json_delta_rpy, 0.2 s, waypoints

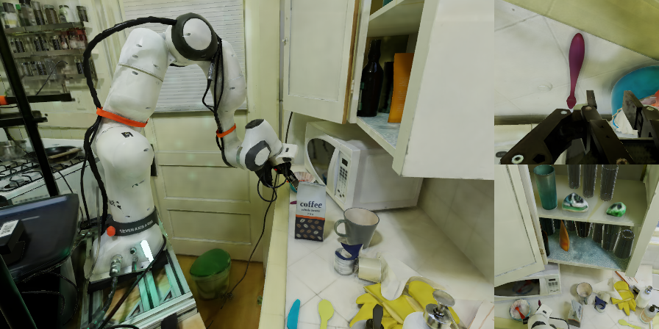R 603 16 69, 56 -2 -83, 21 97 12, 34. Camera 6 -685 529, 44 82 -37, 88 -48 -4

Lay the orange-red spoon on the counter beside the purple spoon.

{"arm": {"position": {"x": 16.5, "y": 27.6, "z": 23.5}, "rotation": {"roll": -3.7, "pitch": 5.8, "yaw": 10.3}}}
